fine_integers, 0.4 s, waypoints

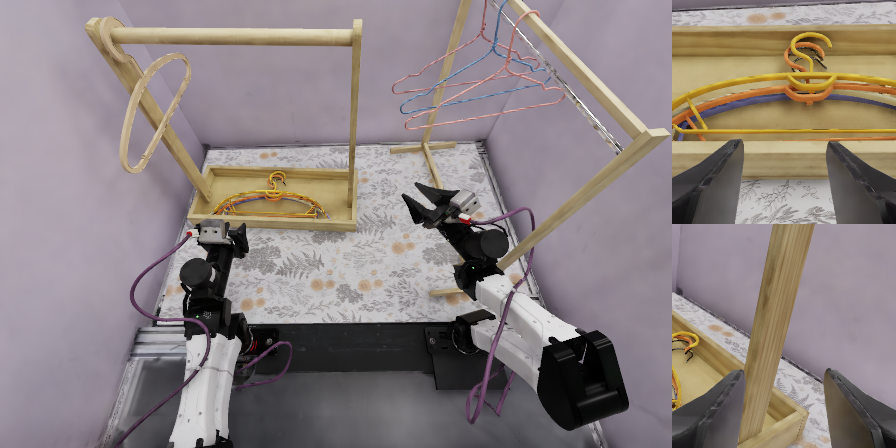R 289 -149 304, 67 64 38, 61 -76 22, 39. L 256 304 212, 100 -4 4, -4 -100 -1, 41. Camera -128 24 850, 52 2 -86, 0 -100 -2
28923,-14893,30411,-13525,-7488,-22229,3889,25572,30433,21173,21579,-552,22449,4092

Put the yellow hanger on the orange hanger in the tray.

28463,-15253,30888,-13142,-7505,-22404,3884,25564,30432,21181,21575,-553,22454,4135
